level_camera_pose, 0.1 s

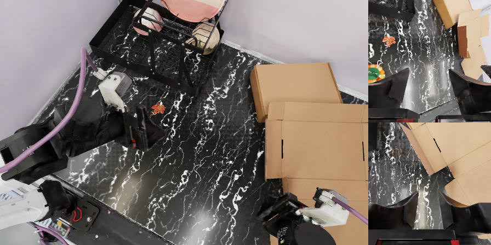R 215 587 21, 25 59 77, 86 24 -46, 44. L -90 542 195, 66 53 54, 75 -49 -44, 86. Camera 750, -1 94 35, 100 1 0
R554647255525559577586524454044 L478636299566553554575451456086

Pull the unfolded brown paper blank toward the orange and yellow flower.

R559650255520556580595509471034
